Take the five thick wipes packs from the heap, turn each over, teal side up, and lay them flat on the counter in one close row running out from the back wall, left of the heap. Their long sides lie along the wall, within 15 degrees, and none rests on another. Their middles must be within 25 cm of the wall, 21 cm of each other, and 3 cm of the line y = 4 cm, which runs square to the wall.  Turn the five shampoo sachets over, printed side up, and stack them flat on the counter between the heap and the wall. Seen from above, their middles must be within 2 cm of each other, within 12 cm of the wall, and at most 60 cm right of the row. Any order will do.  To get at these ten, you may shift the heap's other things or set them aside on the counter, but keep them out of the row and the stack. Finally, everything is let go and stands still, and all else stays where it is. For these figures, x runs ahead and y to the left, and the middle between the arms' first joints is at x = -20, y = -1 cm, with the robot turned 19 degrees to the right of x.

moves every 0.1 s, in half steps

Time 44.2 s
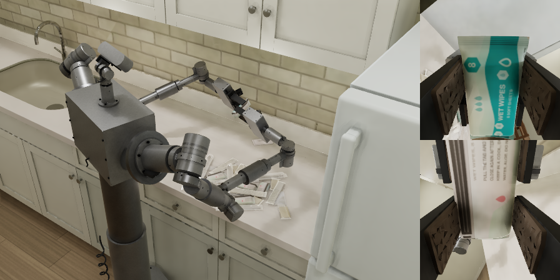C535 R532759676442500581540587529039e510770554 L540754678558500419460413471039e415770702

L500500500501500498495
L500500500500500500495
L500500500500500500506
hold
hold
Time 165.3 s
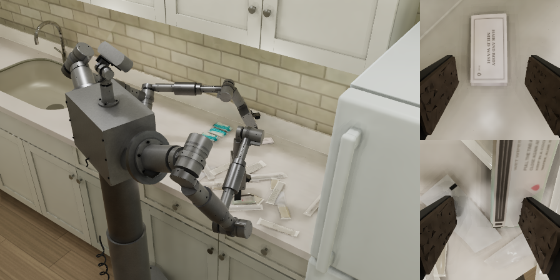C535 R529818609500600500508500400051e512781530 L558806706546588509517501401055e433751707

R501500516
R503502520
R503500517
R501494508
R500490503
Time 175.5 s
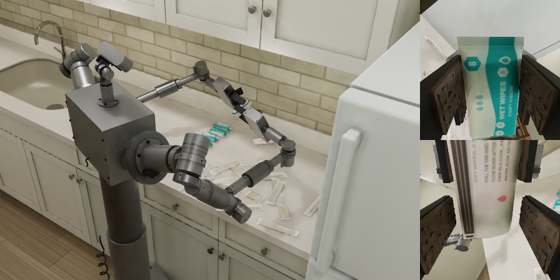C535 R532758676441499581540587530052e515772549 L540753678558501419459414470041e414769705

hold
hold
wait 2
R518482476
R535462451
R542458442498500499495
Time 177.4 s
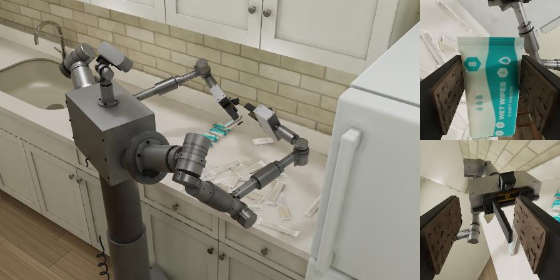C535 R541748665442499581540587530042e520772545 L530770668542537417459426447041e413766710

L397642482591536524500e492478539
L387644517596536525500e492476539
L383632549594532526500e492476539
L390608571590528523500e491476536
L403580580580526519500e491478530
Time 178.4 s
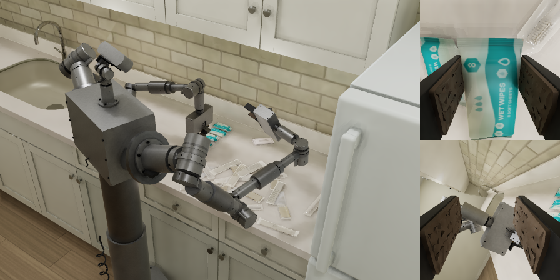C535 R541748665442499581540587530042e520772545 L490809688500600501442500418041e410758722

hold
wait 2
L500524500e491506499
L500564500e480518493
L497574500e477520491
L496540499e486512495
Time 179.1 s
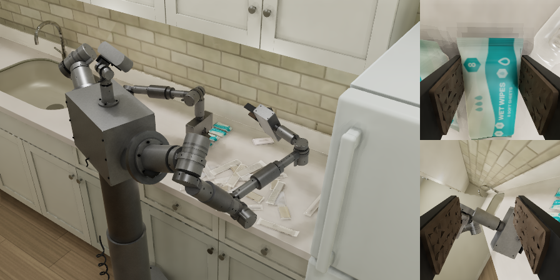C535 R541748665442499581540587530042e520772545 L490819689499600501443500418041e408760721

L498508499
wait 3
L500504500
L500510500
L500510500
L500506500
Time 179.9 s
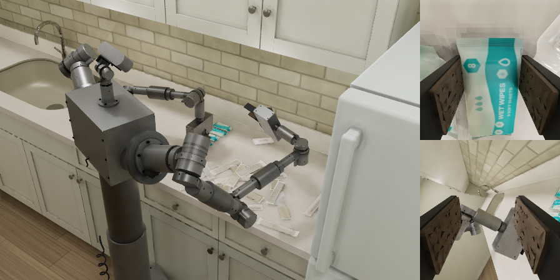C535 R541748665442499581540587530042e520772545 L490820689500600500443500418041e407760721

L500502500500500500514
L500500500500500500506
hold
hold
hold
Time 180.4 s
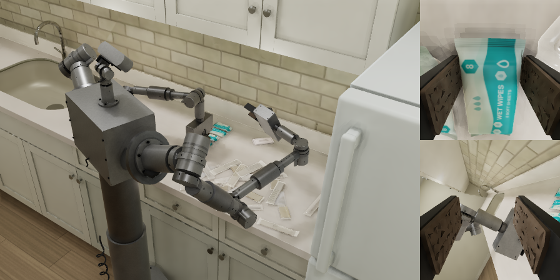C535 R541748665442499581540587530042e520772545 L490820689500600500443500418047e408760721

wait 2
L500482500
L500460500
L500448500
L502442501
L502466501
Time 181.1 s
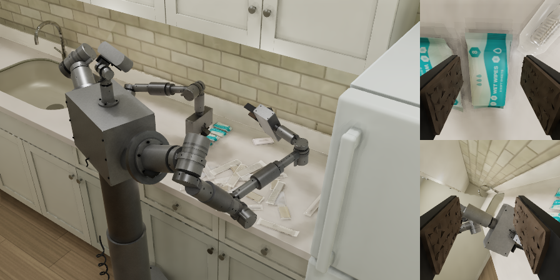C535 R541748665442499581540587530042e520772545 L490811688499600500443500418047e409759722

L503490500
L500498500
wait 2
L474516481e481514496
L426544442e445540487
L413548432e436544483
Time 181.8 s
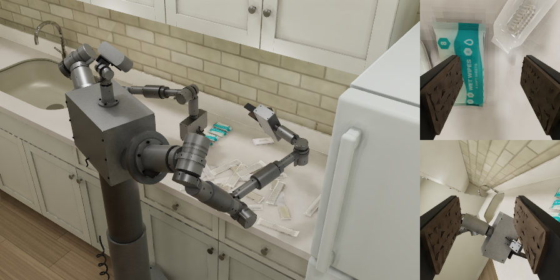C535 R541748665442499581540587530042e520772545 L481815682500600501443500418047e405762721

L451526462e464524489
L489506495
hold
hold
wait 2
L502510501
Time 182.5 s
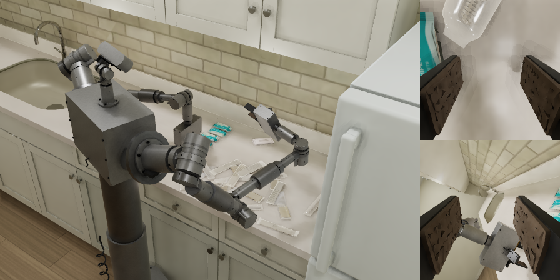C535 R541748665442499581540587530042e520772545 L477817678499600500443500418047e401765719

L502520504
L508516513
L513508519
L515502523
L516500522
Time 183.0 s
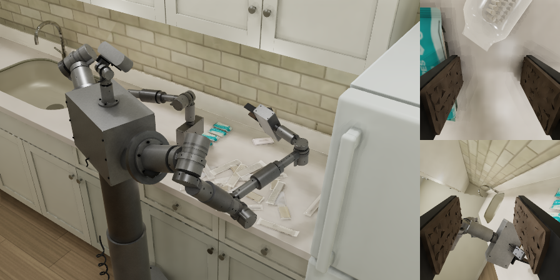C535 R541748665442499581540587530042e520772545 L480820682499600500443500418047e401764720

L516500522
L516500522
L515498523
L516498522
L516500522
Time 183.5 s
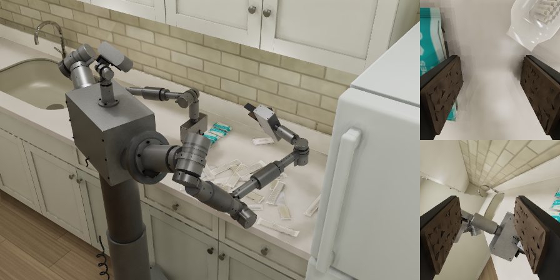C535 R541748665442499581540587530042e520772545 L484820688499600500443500418047e403762722

L516500522
L516498522
L516498522
L516500522
L516500522
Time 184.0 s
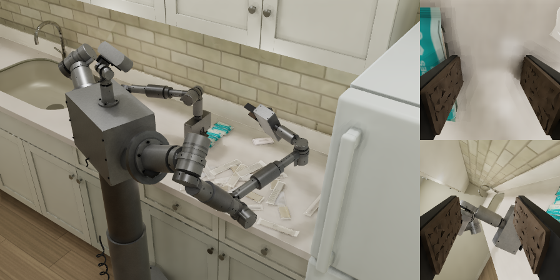C535 R541748665442499581540587530042e520772545 L488820694499600500443500418047e405760723

L515498523
L515498523
L516500522
L516500522
L516500522
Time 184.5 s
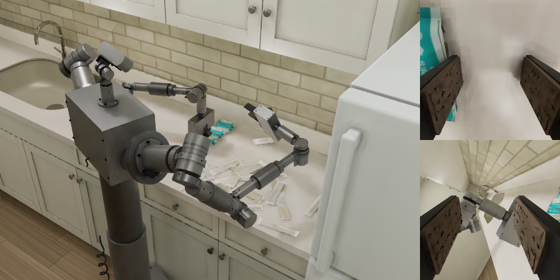C535 R541748665442499581540587530042e520772545 L492820700499600500443500418047e407758724

L515498521
L509498514
L502488501
L496476495
L502452504
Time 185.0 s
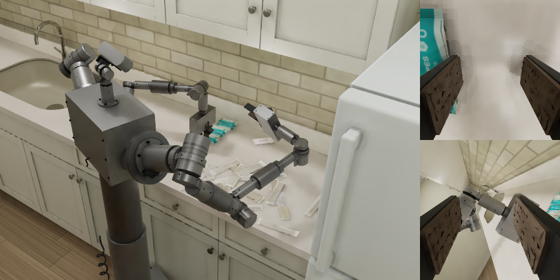C535 R541748665442499581540587530042e520772545 L493817702499600500443499418047e408756725

L509434511
L509458509
L503488502
hold
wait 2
R494506505497500498500e502500501
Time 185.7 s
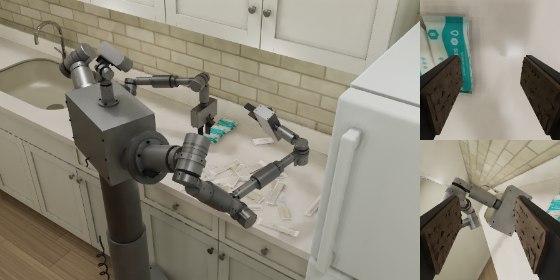C535 R541749665441500581540587529042e520772546 L495809703500600500443500418047e410753727

R475524514486494495500e504494508
R451552524470486493500e512486518
R435574532457484488500e517478527
R430596528447484481500e520472534
R437612519436486476500e523466539
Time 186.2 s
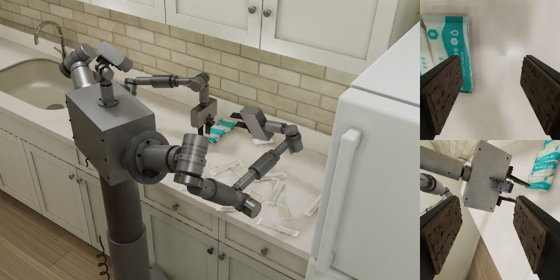C535 R526768671434534567547588501042e523767551 L495809703500600500443500418047e410753727

R456624506431490470500e526460543
R487624491428496463500e526456546
R519618474427506457500e524452545
R550598465432514451500e522452541
R574576460439520448500e521452540
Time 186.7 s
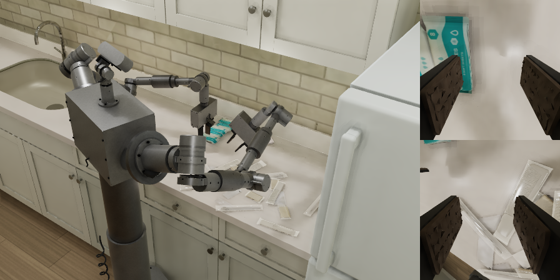C535 R529799665459587527571549449042e529756562 L495809703500600500443500418047e410753727

R592550458449524448500e517454537
R598528460456524451500e515458531
R590508464466524458500e513462527
R572496473477518466500e507474517
R543494484488510479500e503486510
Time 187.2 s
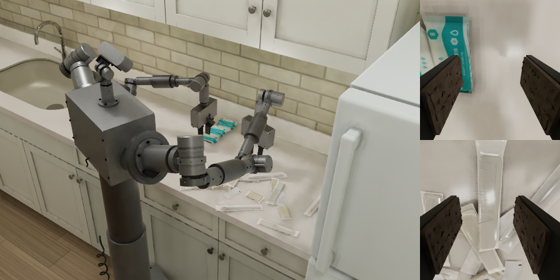C535 R551804656498600501568502426042e531748569 L495809703500600500443500418047e410753727

R511498495497504493500e517490497
Re531488491
Re525488493
Re520490497
Re520490497
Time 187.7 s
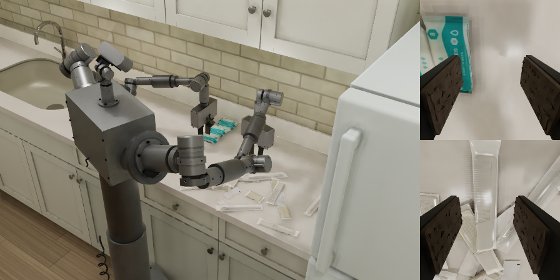C535 R551804655499600500567500426042e530748570 L495809703500600500443500418047e410753727

Re521490495
Re521490495
R500528503e486506505
R500580507499498502500e479514502
R496590505499496502500e484514498
R497548500e495508496
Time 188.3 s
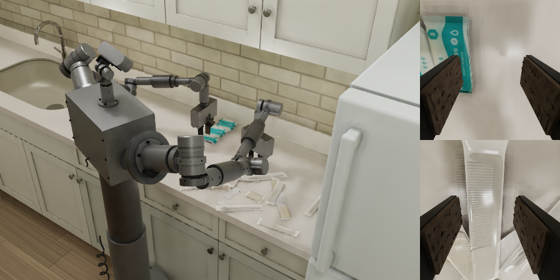C535 R551816656499600499568500427042e528750570 L495809703500600500443500418047e410753727

R500512497
hold
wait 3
R500504500
R500506500
R499506502
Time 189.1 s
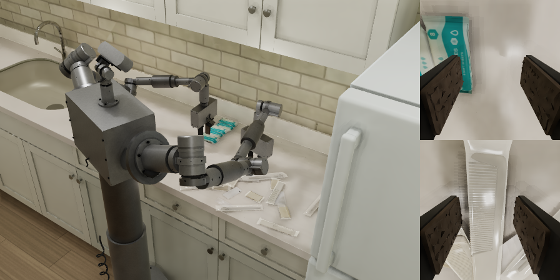C535 R551817656499600500568501427042e527750570 L495809703500600500443500418047e410753727

R499508502
R500508500
R500508500
R500508500
R500508500e485504504
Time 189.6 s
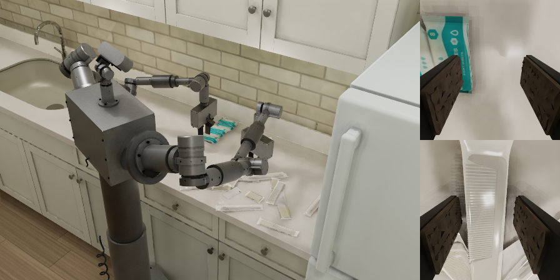C535 R551819656499600500568500427042e527750570 L495809703500600500443500418047e410753727

R500504500500500500495e486504505
R497502500500500500495
R499500502500500500493
R500500500500500500493
R500500500500500500493
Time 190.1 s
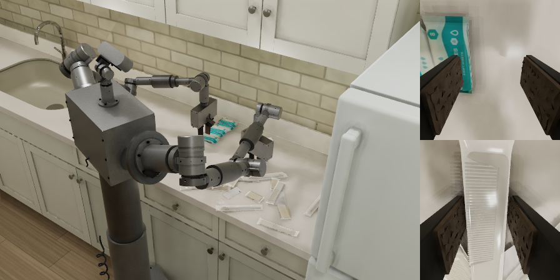C535 R551820656499600499568500427032e525751570 L495809703500600500443500418047e410753727

R500500500500500500493
R500500500500500500493
R500500500500500500493
R500500500500500500495
R500500500500500500495
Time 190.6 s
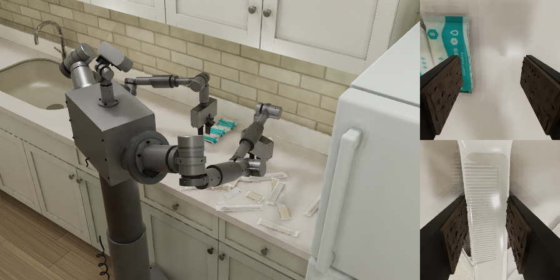C535 R551820656499600499568500427028e525751570 L495809703500600500443500418047e410753727

R500500500500500500506
hold
hold
hold
R500470500
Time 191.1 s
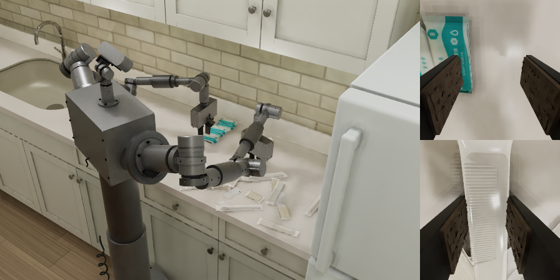C535 R551819656499600499568500427028e526751570 L495809703500600500443500418047e410753727

R500440500
R502458501
R502488501
hold
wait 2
R525504489e512500494
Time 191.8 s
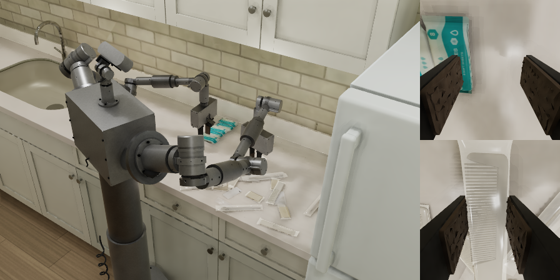C535 R552812656499600500569500427028e528749569 L495809703500600500443500418047e410753727

R591512460500496500500e540498475
R665518419500492500500e574492452
R709520382500492500500e595488433
R713516363498492499500e594484425
R680510371498494499500e576482432
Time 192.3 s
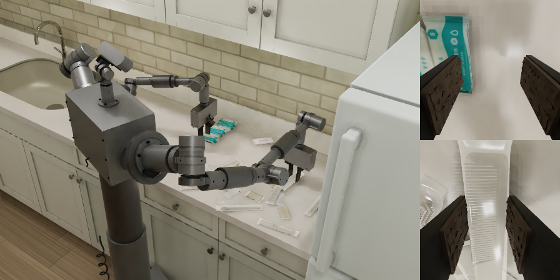C535 R596817631499600499575500434028e545747557 L495809703500600500443500418047e410753727

R613502412500496500500e550488452
R544500463e519496477
R509500494
hold
hold
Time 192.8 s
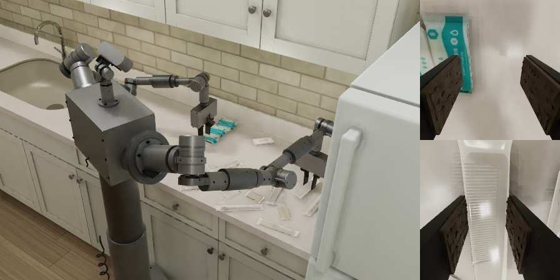C535 R606817622499600499575500434028e551746552 L495809703500600500443500418047e410753727

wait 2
R500506500
R500512500
R500512500
R500510500
R500506500500500500514
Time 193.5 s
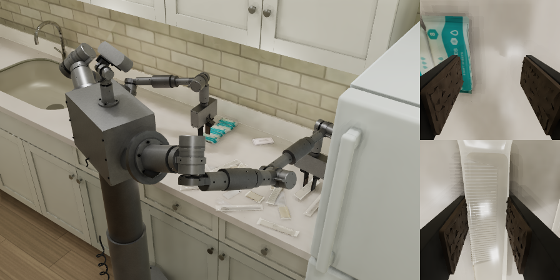C535 R606819623499600500575501434032e550746552 L495809703500600500443500418047e410753727

R500502500500500500512
hold
hold
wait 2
R500480500
R500460500
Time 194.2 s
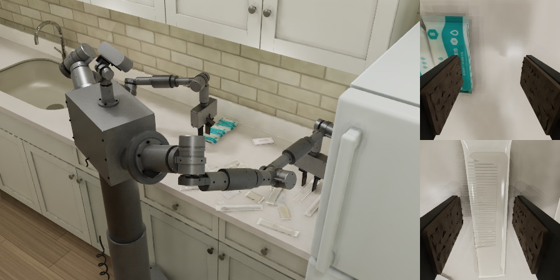C535 R605817623499600499576500434040e550746552 L495809703500600500443500418047e410753727

R500448500
R500442500
R500464500
R500490500
hold
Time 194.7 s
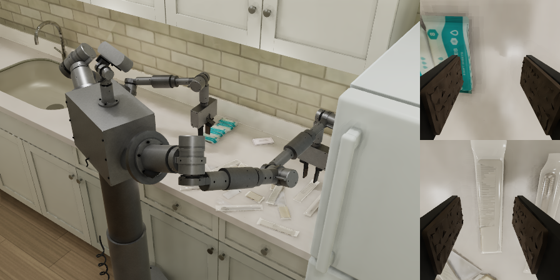C535 R606808623500600500576500435040e551744552 L495809703500600500443500418047e410753727

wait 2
R495500504500502500500e497504500
R477500511500508500500e489510505
R456498523498516499500e479518509
R435500532498524499500e469522515
R421498537500530500500e462528519
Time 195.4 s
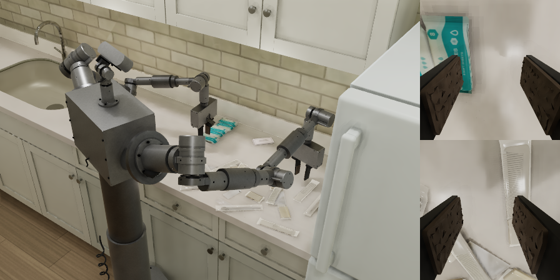C535 R595807628500600499564500423040e547748554 L495809703500600500443500418047e410753727

R410496536500534500500e456530520
R404492537500536500500e450530521
R401492534500536500500e449528522
R406490531500536500500e450526518
R415488525502532501500e454522516
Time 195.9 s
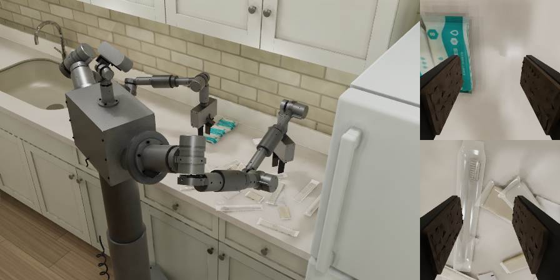C535 R571805637500600499534499406040e535755559 L495809703500600500443500418047e410753727

R427488519502528501500e460520511
R445492512500522500500e470514508
R468494507500514500500e481508506
R488498503e492504501
hold
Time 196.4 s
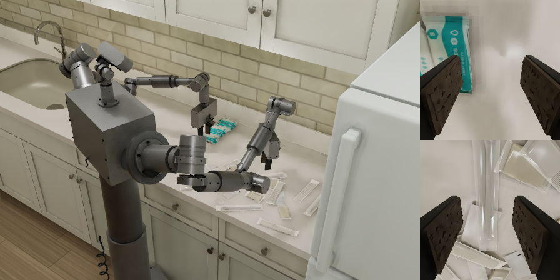C535 R561803640499600500521500402040e529758561 L495809703500600500443500418047e410753727

hold
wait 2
R500526500e496508495
R500574503e488520486
R500584500e485522484
R498546496e491514491
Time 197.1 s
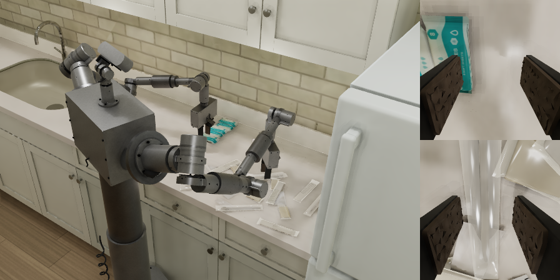C535 R561816639499600499520499402040e527760559 L495809703500600500443500418047e410753727

R498510496
R500500500
hold
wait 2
R499502504
R498504506
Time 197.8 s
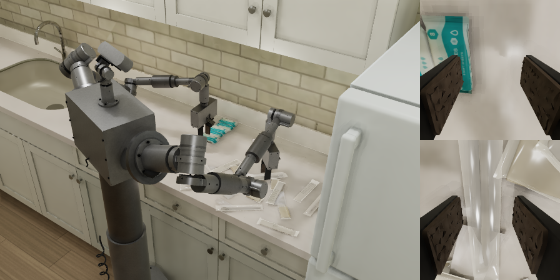C535 R561816639499600499520500402040e527760559 L495809703500600500443500418047e410753727

R499502504
R500504503
R499508502
R500506500
R500506500
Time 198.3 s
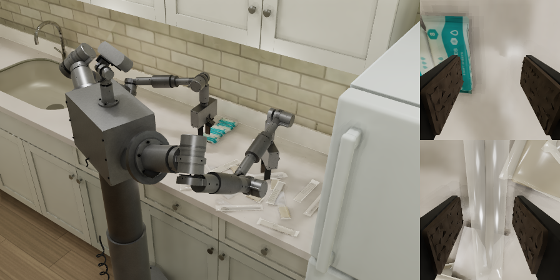C535 R561817640499600500520500402040e527760559 L495809703500600500443500418047e410753727

R500506500
R500508500
R500506500
R500506500
R500508500
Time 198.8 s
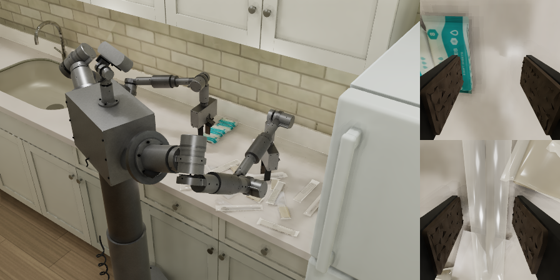C535 R561819640499600500520500402040e526760559 L495809703500600500443500418047e410753727

R500508500
R500506500
R500502500500500500495
R500500500500500500495
R500500500500500500493
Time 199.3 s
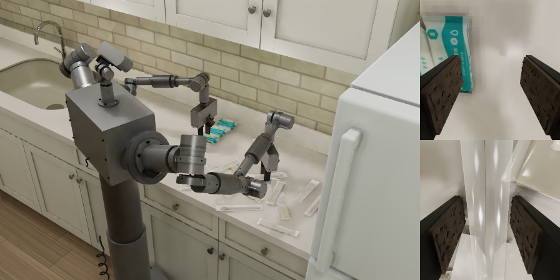C535 R561820640499600500520500402035e526761559 L495809703500600500443500418047e410753727

R500500500500500500493
R500500500500500500493
R500500500500500500493
R500500500500498500493
R500500500500500500493
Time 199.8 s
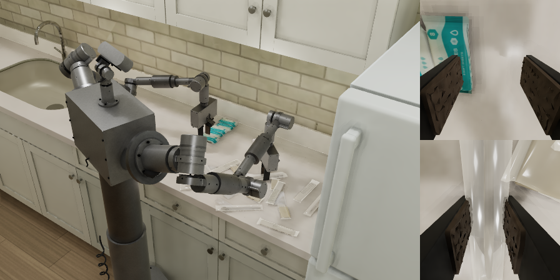C535 R561820640499600500521500402023e526761559 L495809703500600500443500418047e410753727

R500500500500500500493
R500500500500500500493
R500500500500500500495
R500500500500500500495
R500500500500500500506
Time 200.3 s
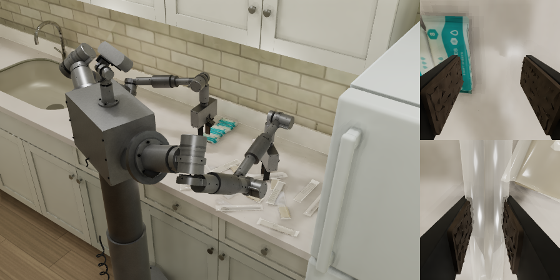C535 R561820640499600500521500402022e526761559 L495809703500600500443500418047e410753727

hold
hold
hold
R500480500
R500460500
R501474498
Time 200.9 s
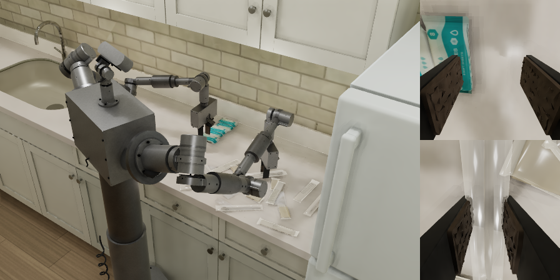C535 R561816640499600499521500402022e527760559 L495809703500600500443500418047e410753727

R502492501
hold
hold
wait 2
R503500502500504500500e499500502
R506502512500518500500e501492508
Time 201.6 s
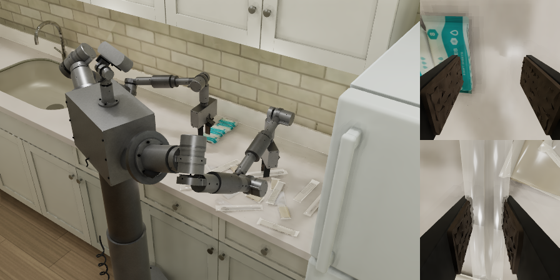C535 R561816640499600499517499402022e527759560 L495809703500600500443500418047e410753727

R512504521500534500500e503482517
R515504531501544498500e501474526
R516504536501552498500e502470531
R513504537500554500500e503464534
R510504534500552500500e501464533
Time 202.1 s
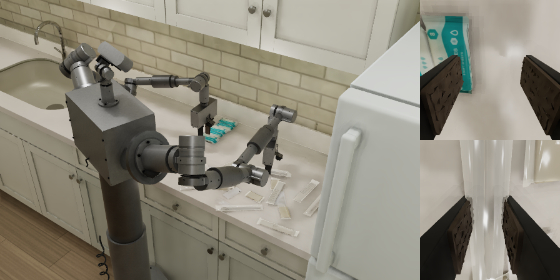C535 R565817648499600499472499404022e528752567 L495809703500600500443500418047e410753727

R504504532500546500500e500468527
R500504524500534500500e499474522
R499500514500520500500e499486512
R500500507500508500500e499494504
R500500503
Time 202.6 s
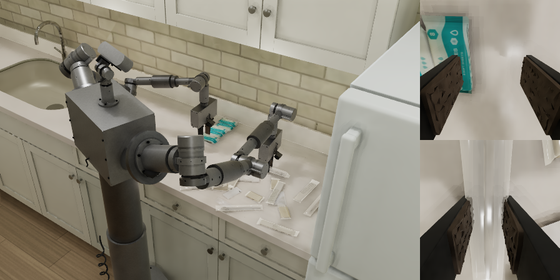C535 R565818652499600499451499413022e528747571 L495809703500600500443500418047e410753727

hold
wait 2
R500506500
R500512500
R500512500
R500510500
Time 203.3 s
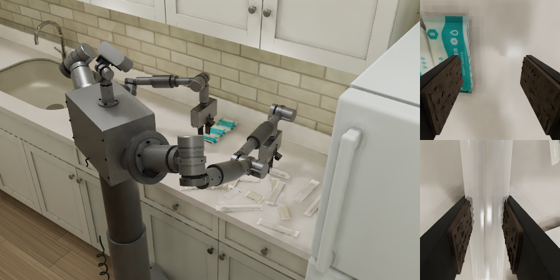C535 R565820653499600499451499413022e528747571 L495809703500600500443500418047e410753727

R500506500500500500514
R500502500500500500512
hold
hold
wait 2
R500480500
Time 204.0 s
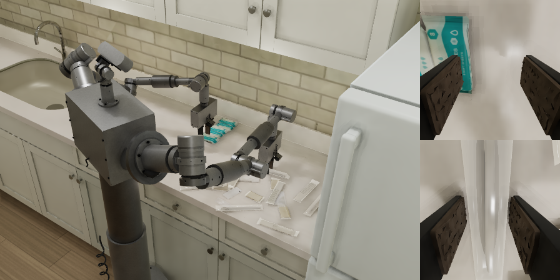C535 R565820653499600499451499413034e528747571 L495809703500600500443500418047e410753727

R500458500
R500448500500500500524
R500442500500500500524
R500466500500500500508
R500490500
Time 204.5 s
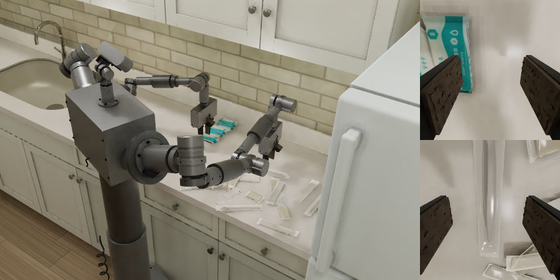C535 R565809653500600499452499412058e528746572 L495809703500600500443500418047e410753727

hold
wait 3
R496498495500496500500e499510494
R481492482500484500500e493530483
R460486463500470500500e485552467
R440482449500460500500e478566455
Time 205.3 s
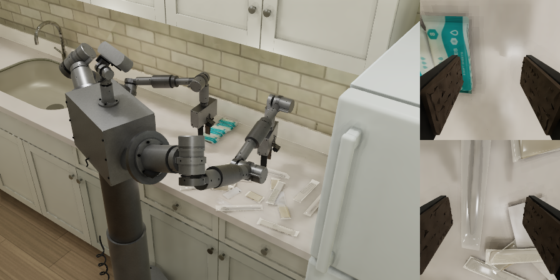C535 R560806648500600500466500406058e526752568 L495809703500600500443500418047e410753727

R425484443500456500500e476566451
R427486447500460500500e477554456
R449492461499474502500e484534471
R480498483499492502500e494514488
R495502496
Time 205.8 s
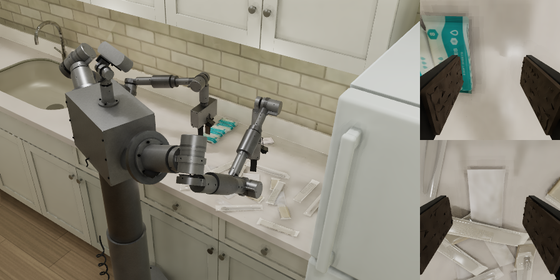C535 R547803639499600500489500401058e522763560 L495809703500600500443500418047e410753727

hold
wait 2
R500530503e495508494
R498586503e484524481
R496600499e479526478
R495554496e488516486
